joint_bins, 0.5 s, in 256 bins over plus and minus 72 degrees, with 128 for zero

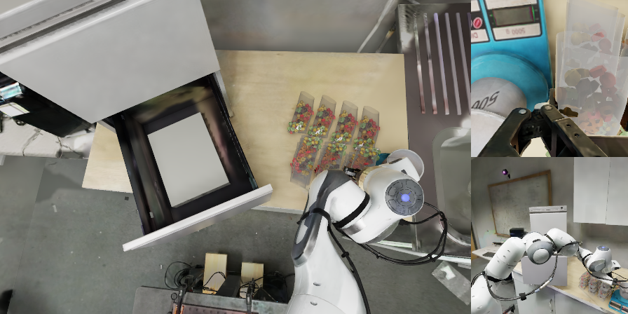R joints -50 40 10 -89 1 146 -27, 595 -507 102, 31 -11 -95, 31 95 -1, 60. Camera 438 -208 952, 24 12 -96, 3 -99 -11

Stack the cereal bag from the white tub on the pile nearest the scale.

128 129 128 128 128 129 128 175
